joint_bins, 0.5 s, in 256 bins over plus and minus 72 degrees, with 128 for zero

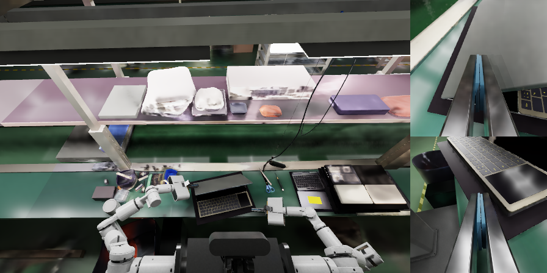R joints -92 46 73 -98 105 60 -84, 342 -209 39, 18 88 -44, 98 -20 0, 0. L joints -116 -55 146 -112 -51 40 13, 477 162 116, 33 -76 -56, -92 -39 -1, 0. Camera -42 73 1251, 64 2 -77, 0 -100 -3

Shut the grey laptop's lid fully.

129 124 128 132 134 138 119 0 131 127 131 124 137 132 123 0
